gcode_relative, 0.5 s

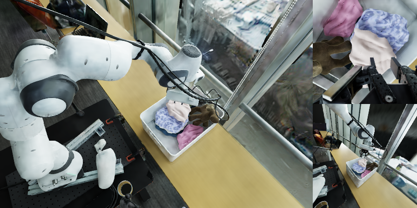R 624 -49 242, -2 2 -100, -72 70 3, 34. Camera 282 -406 1033, 26 44 -86, 86 -51 0

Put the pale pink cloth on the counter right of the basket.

G91 G1 X19.5 Y-16.3 Z-59.7 A0.1 B0.2 C0.7 S34.2
